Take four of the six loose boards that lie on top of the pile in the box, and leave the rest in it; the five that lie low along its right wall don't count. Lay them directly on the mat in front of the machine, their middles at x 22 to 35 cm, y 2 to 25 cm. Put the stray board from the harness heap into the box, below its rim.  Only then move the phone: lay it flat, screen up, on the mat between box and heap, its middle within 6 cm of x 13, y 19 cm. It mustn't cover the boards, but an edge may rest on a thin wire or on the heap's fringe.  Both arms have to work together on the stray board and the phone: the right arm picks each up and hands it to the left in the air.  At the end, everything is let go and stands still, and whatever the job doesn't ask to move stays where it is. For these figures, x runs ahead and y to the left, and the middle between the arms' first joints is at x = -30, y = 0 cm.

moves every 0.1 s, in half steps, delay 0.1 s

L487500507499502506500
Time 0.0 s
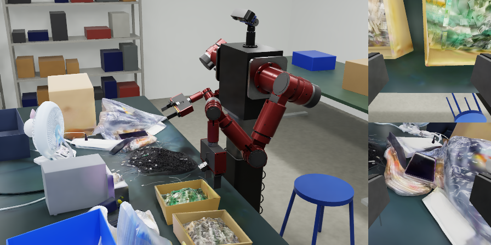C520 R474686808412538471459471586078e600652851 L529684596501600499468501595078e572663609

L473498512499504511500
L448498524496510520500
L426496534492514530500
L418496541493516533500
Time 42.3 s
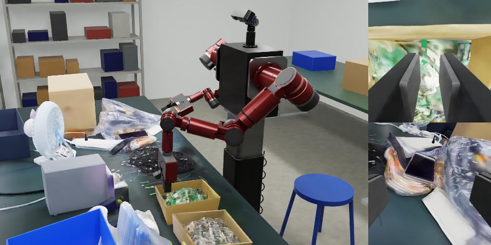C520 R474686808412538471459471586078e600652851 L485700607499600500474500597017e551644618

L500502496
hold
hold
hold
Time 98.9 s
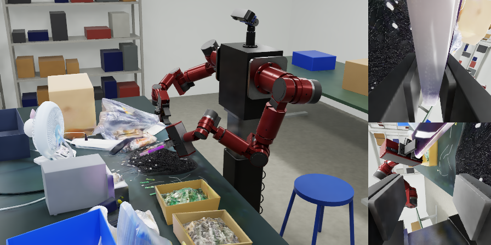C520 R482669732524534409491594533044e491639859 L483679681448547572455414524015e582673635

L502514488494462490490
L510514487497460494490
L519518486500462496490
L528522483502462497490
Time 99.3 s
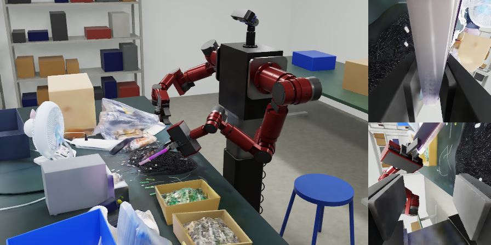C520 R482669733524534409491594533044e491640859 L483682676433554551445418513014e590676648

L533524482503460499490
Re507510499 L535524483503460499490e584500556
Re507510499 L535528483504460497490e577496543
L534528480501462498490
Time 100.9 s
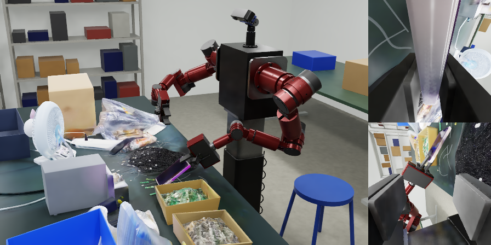C520 R482669733524534409491594533044e492641859 L500696664416554509446418482014e625675663

L502506501500500500540
L504514500500500500540
L504518500500500500531
L504522500500500500514e509504484
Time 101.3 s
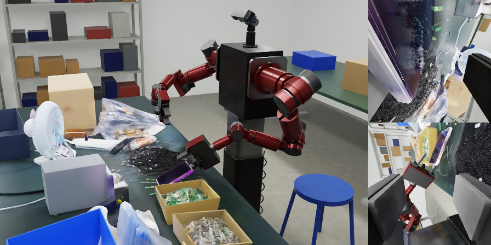C520 R482669733524534409491594533044e492641859 L500698664416553509446418482070e626675663

L506526501e510504483
L506526501
L506526501
L506524501
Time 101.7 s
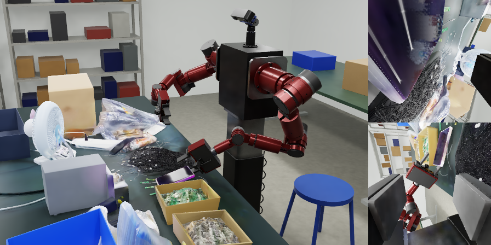C520 R482669733524534409491594533044e492641859 L501703664416553509446418482078e628676661

L506522501
L503516502
L502512501
L503508499
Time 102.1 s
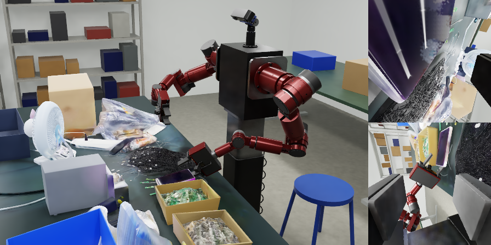C520 R482669733524534409491594533044e492641859 L502707665416553509446418482078e629676660

L503506499
L510504503e508502490
L517502507e516500493
L521502507
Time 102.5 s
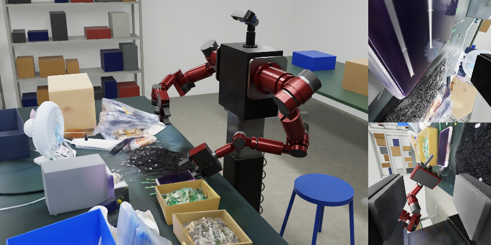C520 R482669733524534409491594533044e492641859 L503707665416553509446418482078e631676660

L523500508
L528500511
L533500511
L526482507498500508500
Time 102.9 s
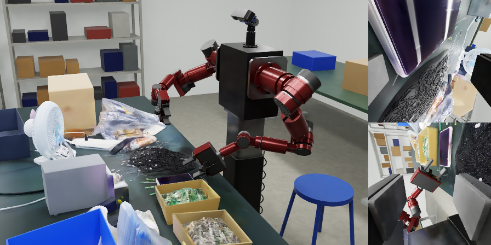C520 R482669733524534409491594533044e492641859 L508707667416553509446418482078e636674661

L518464505496500516500
L515466506495500513500
L510468503495500513500
L505484503498500508500
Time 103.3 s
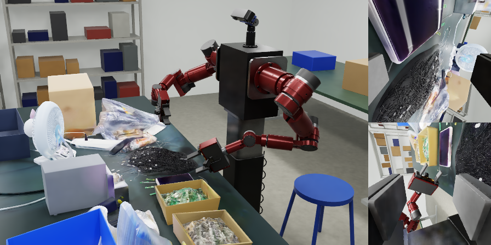C520 R482669733524534409491594533044e492641859 L512700668410544507456412485078e642670664

L504502500
hold
hold
hold
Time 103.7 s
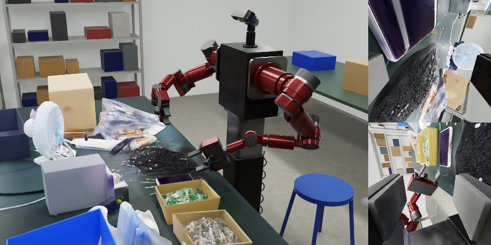C520 R482669733524534409491594533044e492641859 L512699668410542507457411486078e644669665

hold
hold
hold
hold
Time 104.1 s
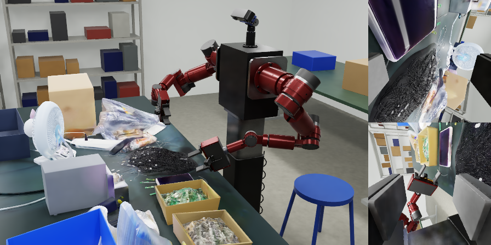C520 R482669733524534409491594533044e492641859 L512699668410542507457411485078e644669665

hold
hold
hold
hold
